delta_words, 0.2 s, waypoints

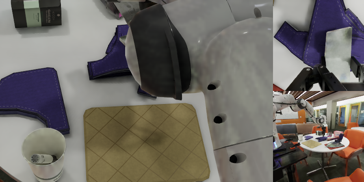R 84 788 787, -1 100 5, -45 -5 89, 49. Camera 871, 6 79 61, 100 -8 0

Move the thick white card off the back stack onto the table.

R right 27 up 3 near 42 ccw 1 close 40
